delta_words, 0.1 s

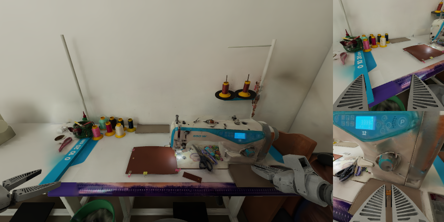R 419 523 441, -23 53 82, 96 0 26, 13. L -466 473 351, 37 47 80, 91 0 -41, 119. Base. Camera 582, 0 45 89, 100 0 0

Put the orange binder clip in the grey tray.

R right 11 near 1 cw 1 close 13 L right 0 open 1 B500500500
